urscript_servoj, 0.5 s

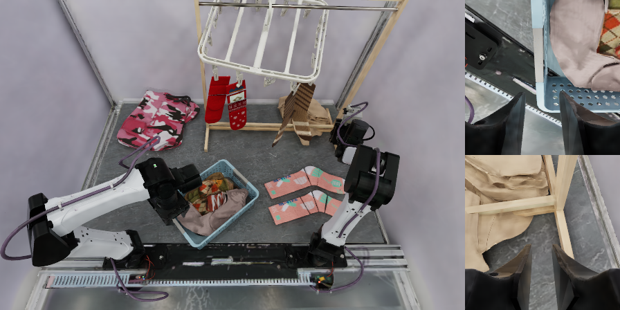R joints -22 104 55 28 -11 -5, 477 -459 105, 92 -15 -36, -16 -99 -1, 21. L joints -58 69 62 -85 -12 -99, 89 158 150, 15 13 -98, 65 -76 -1, 33. Camera -193 1 891, 57 -2 -82, -1 -100 2
servoj([-0.3860, 1.8200, 0.9515, 0.4962, -0.1973, -0.0844]) # right
rq_move(194) # right
servoj([-1.0191, 1.1962, 1.0804, -1.4866, -0.2063, -1.7364]) # left
rq_move(157) # left

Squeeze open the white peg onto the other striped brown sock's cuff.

servoj([-0.5200, 1.9716, 0.9696, 0.7842, -0.4652, -0.1048]) # right
rq_move(136) # right
servoj([-1.0191, 1.1962, 1.0804, -1.4866, -0.2063, -1.7353]) # left
rq_move(156) # left
